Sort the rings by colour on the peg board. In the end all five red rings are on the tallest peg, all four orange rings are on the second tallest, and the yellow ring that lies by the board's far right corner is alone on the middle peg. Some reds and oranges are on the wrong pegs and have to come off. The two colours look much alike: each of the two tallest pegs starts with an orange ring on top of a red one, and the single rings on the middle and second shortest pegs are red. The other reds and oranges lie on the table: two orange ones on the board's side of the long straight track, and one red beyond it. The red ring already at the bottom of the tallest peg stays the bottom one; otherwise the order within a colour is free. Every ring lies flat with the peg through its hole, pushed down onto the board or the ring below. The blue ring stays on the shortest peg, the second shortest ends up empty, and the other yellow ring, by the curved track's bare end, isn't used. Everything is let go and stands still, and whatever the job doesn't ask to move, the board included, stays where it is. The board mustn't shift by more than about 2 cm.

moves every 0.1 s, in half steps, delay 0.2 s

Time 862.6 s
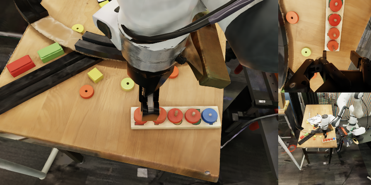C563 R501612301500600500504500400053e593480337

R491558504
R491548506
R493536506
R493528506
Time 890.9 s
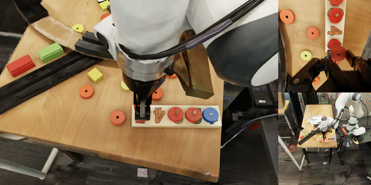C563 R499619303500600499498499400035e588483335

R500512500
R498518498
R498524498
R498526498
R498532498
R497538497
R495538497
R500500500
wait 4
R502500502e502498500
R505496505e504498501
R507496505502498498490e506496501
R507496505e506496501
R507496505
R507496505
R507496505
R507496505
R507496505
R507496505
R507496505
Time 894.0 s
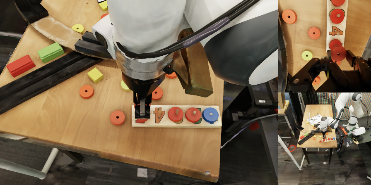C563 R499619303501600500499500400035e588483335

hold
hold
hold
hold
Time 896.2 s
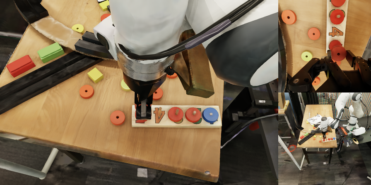C563 R500620303501600500499500400035e588483335

R496502499
R496500499
R496504499
R496506499
R496510499
R494514499
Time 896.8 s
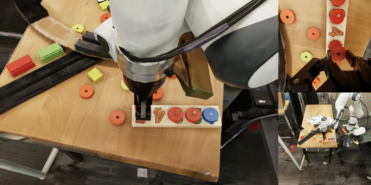C563 R500621303500600500499500400035e587483335

R494514499
R493516497
R491516498
R491514498
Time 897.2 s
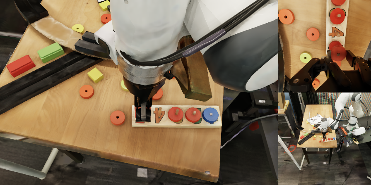C563 R500623303500600500499500400035e586484335

R491516498
R491516498
R494514499
R494514499
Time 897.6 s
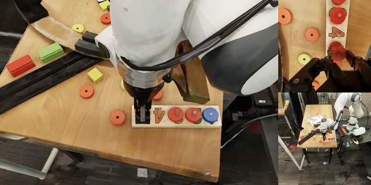C563 R499625303500600499499499400035e585485334

R494516499
R492512500
R494514499
R496516501
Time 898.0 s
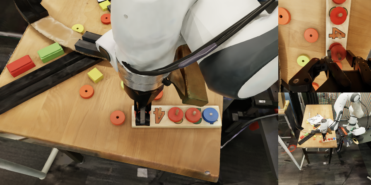C563 R500627303501600499499499400035e583486334

R498514500
R498510500
R496504501
R496500501
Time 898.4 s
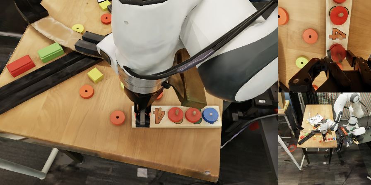C563 R500630302501600499499499400035e582487334

R496500501
R497500503
R497500503
R497500503
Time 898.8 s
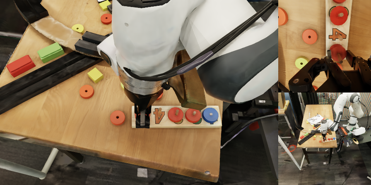C563 R500630302501600499499499400035e582487333

R497500505
R497500505
R499500504
hold
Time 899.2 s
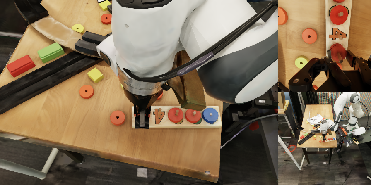C563 R499630302500600499499499400035e582487333

hold
hold
hold
R500500500500500500519
R500500500500500500519
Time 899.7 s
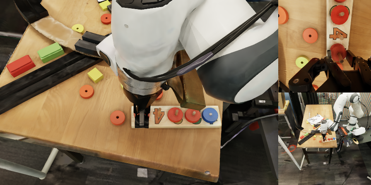C563 R499630303500600500499500400035e582487333

R500500500500500500519
R502500500500500500511
hold
hold
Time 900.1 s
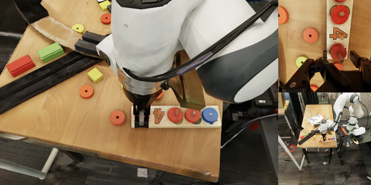C563 R499630303500600500499500400053e582487333

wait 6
R502488502
R504476501
R529466502
R553458500
R584464501
R601472504500498500500
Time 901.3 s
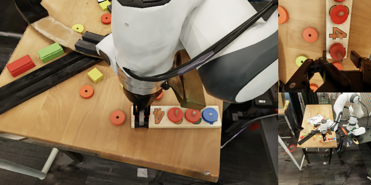C563 R499629302500600500499500400054e583486333

R593478503
R581490504
R566498503
R556504504
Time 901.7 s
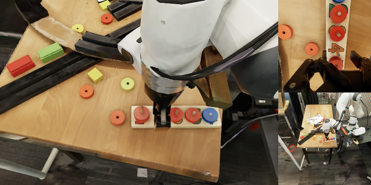C563 R510627302501600501500501400054e589483334

R544504502
R531504501
R520504499
R516506498
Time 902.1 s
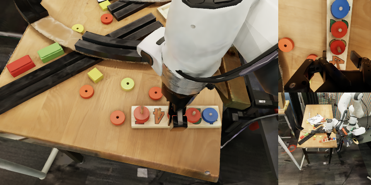C563 R517629303501600501500501400054e592481334

R512508497
R510508498498498502500
R507512496
R505514497
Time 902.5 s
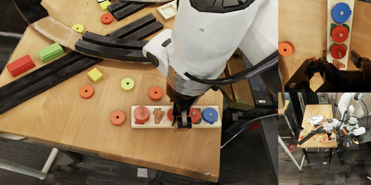C563 R519631303501600501500501400054e592481334

R503512495
R501508496
R501504496
hold
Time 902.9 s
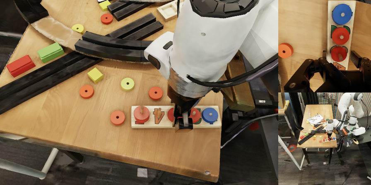C563 R520633303501600501501501400054e591481334

hold
hold
hold
hold
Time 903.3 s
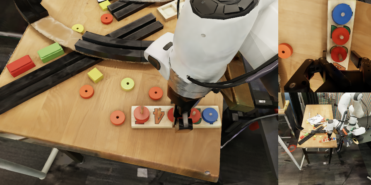C563 R520633303500600501501501400054e590482334

hold
hold
hold
hold
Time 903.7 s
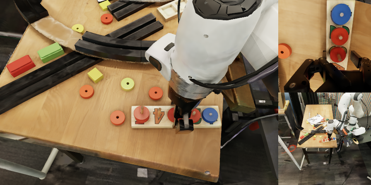C563 R520633302500600500501500400054e590482334

hold
R498500502500500500466
R498500502500500500466
R498500502500500500469
R500500502500500500479
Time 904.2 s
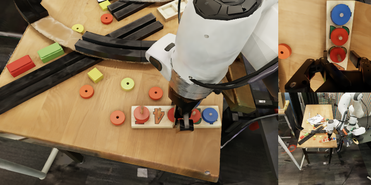C563 R520633302500600500501500400046e590482334

R500500502500500500485
R500500500500500500485
R500500500500500500485
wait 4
R504496501
R506492501
R511484502
R513478503
R513460503
R511442504
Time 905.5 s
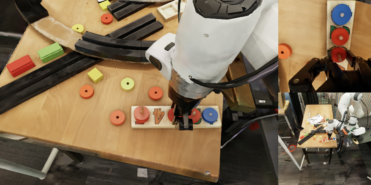C563 R520633303500600500501500400035e591481334

R501416504
R493394506
R468400505
R445412502
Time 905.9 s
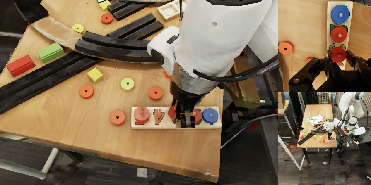C563 R520627303498600500501500400035e595479335

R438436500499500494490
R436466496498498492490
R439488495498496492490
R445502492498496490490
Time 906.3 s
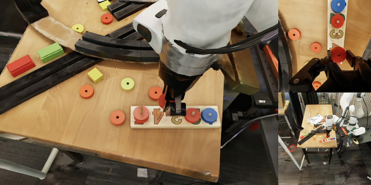C563 R512615304496600501499501400033e600477337

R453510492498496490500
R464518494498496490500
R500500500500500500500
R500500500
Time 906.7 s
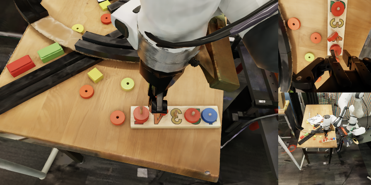C563 R505614304497600501499501400020e596478337

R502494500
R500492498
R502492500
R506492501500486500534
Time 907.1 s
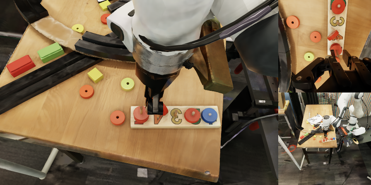C563 R504615304497600501499501400020e594479337

R510494500500474500534
R519496504500458498531
R526500506500450498522
R530504507499446496513
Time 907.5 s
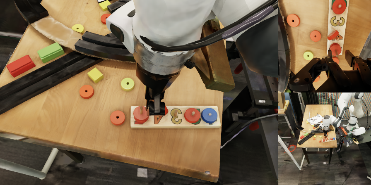C563 R504615304497600501505501400036e595479337

R534506507499444496500
R532508505497444497500
R530512504497444497500
R523516501495446497500
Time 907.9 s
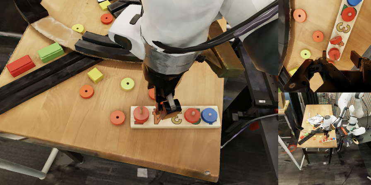C563 R508616305498600502530503405054e596479337

R516520500495448495500
R510528498495462497500
R503536497495476497500
R501544494495488497500
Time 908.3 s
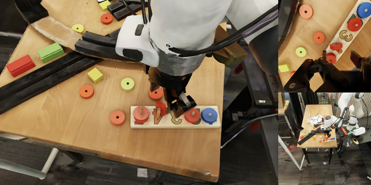C563 R511618306499600502553503415054e596478337

R499548494495492497500
R497540495496494499500
R497536495496496499500
R495530497
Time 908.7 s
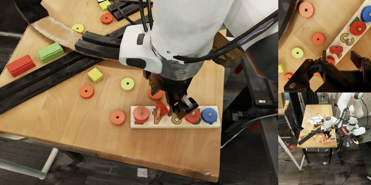C563 R511623306499600502558502418054e593480337

R495528497
R496522499
R496522499
R494524499
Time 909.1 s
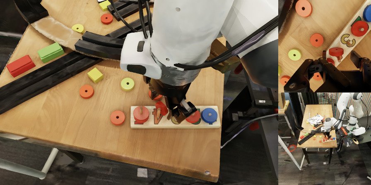C563 R512627305499600501558501419054e591481336

R494522499
R494522501
R494518501
R492514502
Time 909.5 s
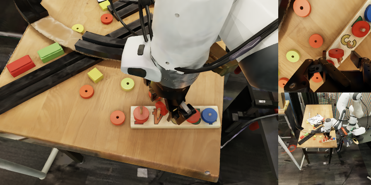C563 R512629305499600500558501419054e589482336

R492510502
R492508502
R492508502
R492508502
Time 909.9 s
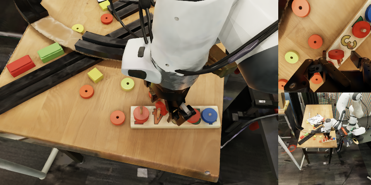C563 R512630305499600500558501418054e588482336

R492506502
R494504499
R493502497
R495500497
R499500496
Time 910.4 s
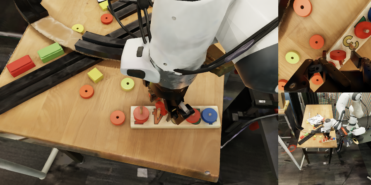C563 R511631306499600500559500419054e588483336

hold
hold
hold
hold
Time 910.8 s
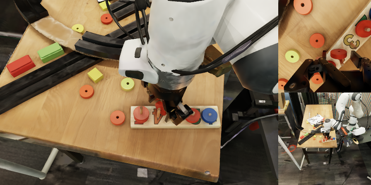C563 R511631305499600500559500420054e587483336

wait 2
R502502502
R504506501
R504506501
R504506501
R502504502500500500466
R502504502500500500466
R502502500500500500468
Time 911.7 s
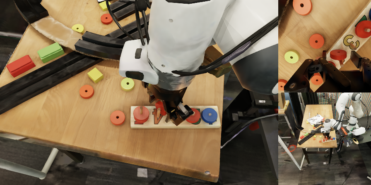C563 R511631305500600500559500420053e587483336

R500502500500500500479
R500502500500500500484
R500502500500500500484
R500502500500500500484
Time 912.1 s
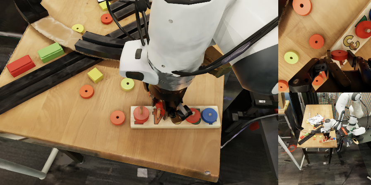C563 R511631305500600500559500420036e587483336

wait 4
R502496502
R502492502
R504484501
R504476501
R505466503
R505454503
R509434502501508487490
R513420503502516473490
R518412514504524462490
R518412525505526458490
R529432547506528455490
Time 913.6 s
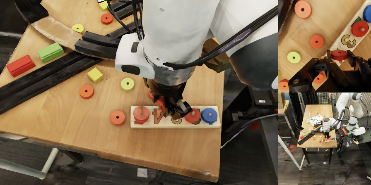C563 R512626306506600500556497417036e589482337

R541454562508530455490
R554486568511532457490
R562510564513532456490
R551518542510524465490
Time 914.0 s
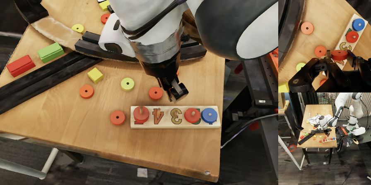C563 R516618313526597501544489411036e590481339

R552530529512524464490
R552536521514526462490
R538524512511522469490
R535526508513524468490
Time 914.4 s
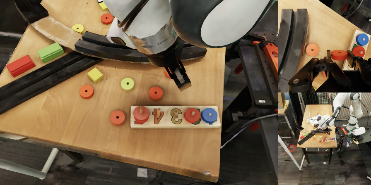C563 R524623321542591502532487406036e585484340

R530522505515524468490
R525514502516522470490
R523514501515520478490
R518512498515520486490
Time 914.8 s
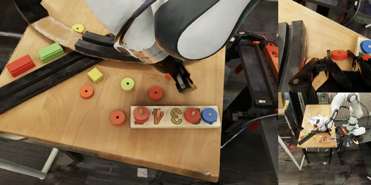C563 R530629323555584502522488403036e579488340

R518506498514520491490
R514498497513516493490
R512496497513516495490
R514496497514518497490
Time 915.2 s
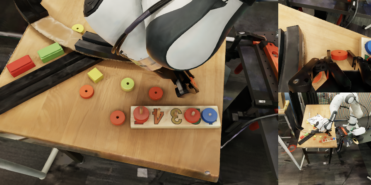C563 R533633324560580502515492401036e574492340

R514498497516518496490
R514498497514516497490
R514500497510512500490
R516502496508510498490
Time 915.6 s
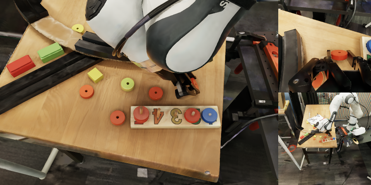C563 R534635324561579502509496400036e574492339

R514502497506508499490
R514502497506508499490
R514502497506506499490
R514502497506506499490
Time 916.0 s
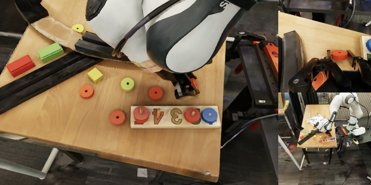C563 R534635324561579502507498400036e574492339

R514502497506506499490
R514502497506506499490
R514502497506504499490
R514502497504504499490
R514502497
R514502497
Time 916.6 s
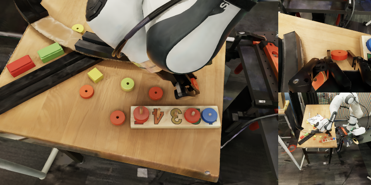C563 R534635324561579502506499400036e574492339

R512496497
R508492498
R508492498504504499518
R508492498504504499518
R508492498504504499518
R505490497504504499510
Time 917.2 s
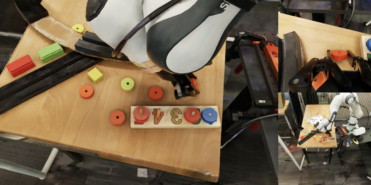C563 R534635324561579502506499400040e574492339

R502490498
R500490498
R500490500
R500488500
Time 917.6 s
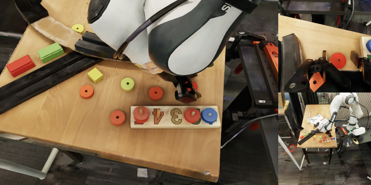C563 R535635323561579503505500400054e574492338

R500490500
R500490500
R502492502
R504494501
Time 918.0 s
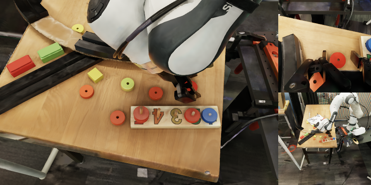C563 R535634323561579503504501400054e574492338

R504496501499500513500
R500496502498500529500
R496496501498502544500
R498490500499502549500
